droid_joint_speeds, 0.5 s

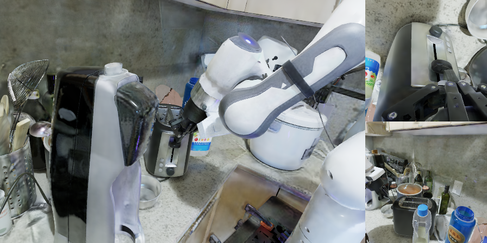R joints -6 -28 18 -169 -5 168 27, 423 58 182, 44 -7 -89, 20 98 2, 0. Camera 32 528 514, 58 -70 -41, -71 -68 16

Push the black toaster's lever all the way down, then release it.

[-0.35, 0.41, 0.25, -0.08, -0.08, 0.58, 0.03, 1.00]
